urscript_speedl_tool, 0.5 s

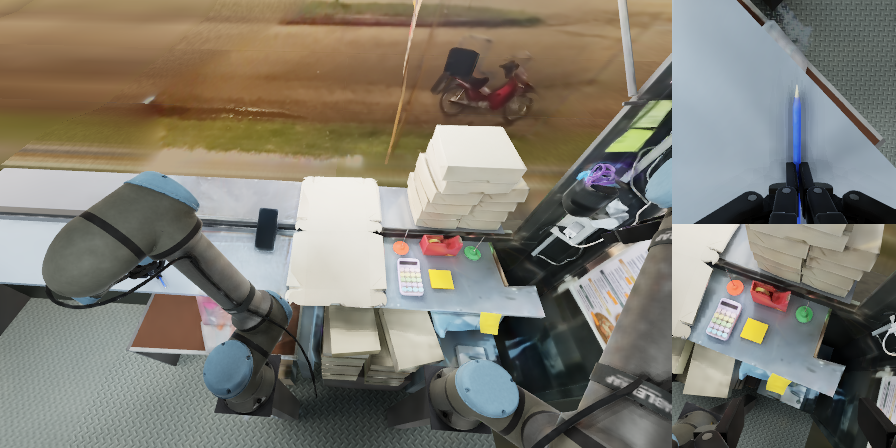R 580 436 325, -10 92 39, 95 -3 30, 87. L -682 933 492, 0 100 -1, -74 -1 -67, 5. Camera 948, 0 78 62, 100 0 0

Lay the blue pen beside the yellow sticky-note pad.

speedl(in_tool([0.000, 0.000, 0.000, 0.00, 0.00, 0.00]), a=5) # right
rq_move(1) # right
speedl(in_tool([0.023, -0.022, -0.096, 0.00, 0.01, 0.12]), a=5) # left
rq_move(255) # left
